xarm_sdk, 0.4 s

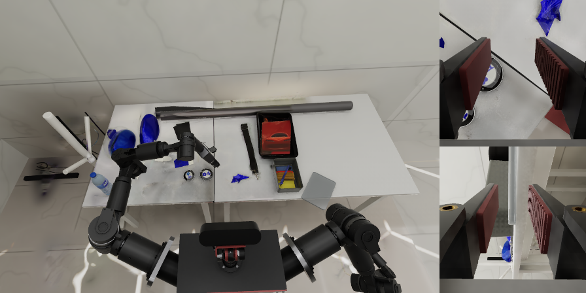R 223 -598 4, 86 51 0, 0 0 -100, 27. L 452 46 211, 20 -28 -94, -81 -58 0, 39. Camera -163 12 1289, 55 0 -83, -3 -100 -3
right.set_servo_cartesian([222.5, -598.4, 3.7, -89.8, 0.1, -59.4])
right.set_gripper_position(264)
left.set_servo_cartesian([452.4, 46.0, 210.7, 179.9, -19.9, -54.3])
left.set_gripper_position(386)

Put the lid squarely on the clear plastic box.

right.set_servo_cartesian([228.7, -595.3, 4.2, -89.9, -0.1, -59.2])
right.set_gripper_position(282)
left.set_servo_cartesian([452.7, 45.0, 208.0, 179.8, -20.1, -54.1])
left.set_gripper_position(397)
